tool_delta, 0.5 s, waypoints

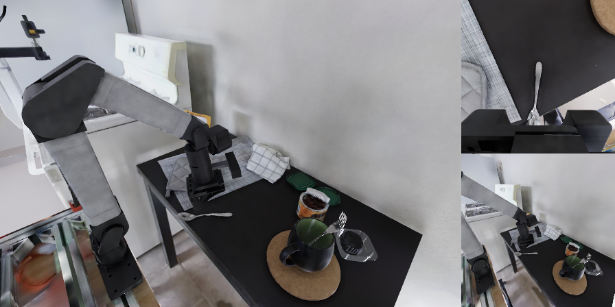R -100 470 448, 15 99 1, 20 -2 -98, 30. Camera 539, 0 55 84, 100 -1 0

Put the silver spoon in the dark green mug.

R534495549500501507499
